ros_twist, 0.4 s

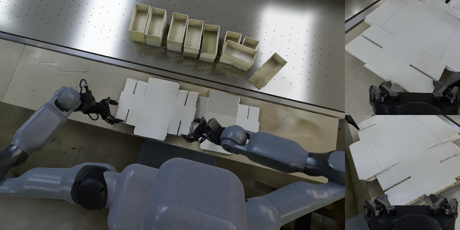R 308 -4 40, 13 58 -80, 90 -41 -15, 89. L 299 320 43, 17 -57 -80, -83 -52 19, 89. Camera 91 12 1208, 22 6 -97, 25 -97 0

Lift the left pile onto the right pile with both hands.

right_twist: {linear: {x: 0.010, y: -0.209, z: 0.000}, angular: {x: 0.01, y: 0.02, z: 0.03}}
right_gripper: {position: 0.089}
left_twist: {linear: {x: 0.014, y: -0.215, z: 0.003}, angular: {x: 0.00, y: 0.01, z: 0.02}}
left_gripper: {position: 0.089}
